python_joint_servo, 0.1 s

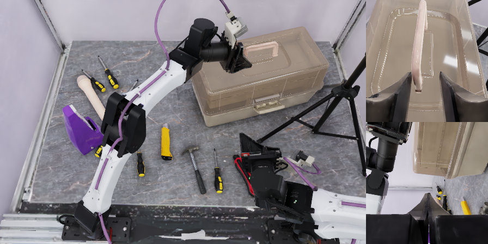R joints 71 47 17 12 71 95, 217 -127 204, 100 -1 -10, -10 -18 -98, 0. L joints -35 136 125 -6 38 4, 478 -147 227, 27 -93 -23, -94 -30 12, 36. Camera -169 17 962, 50 3 -87, 2 -100 -3
right.servo_j([1.240, 0.813, 0.305, 0.214, 1.245, 1.663])
right.gripper.move(0.000)
left.servo_j([-0.602, 2.366, 2.180, -0.111, 0.662, 0.065])
left.gripper.move(0.036)

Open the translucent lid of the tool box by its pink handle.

right.servo_j([1.244, 0.814, 0.282, 0.226, 1.286, 1.687])
left.servo_j([-0.608, 2.360, 2.190, 0.007, 0.666, 0.062])
